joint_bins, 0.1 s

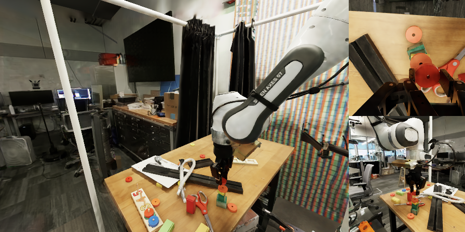R joints 3 -15 0 -162 -1 146 3, 362 20 124, -2 -1 -100, -2 100 -1, 36. Camera 114 478 511, 73 -64 -24, -66 -75 -3

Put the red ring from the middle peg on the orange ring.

128 128 128 128 128 128 128 0
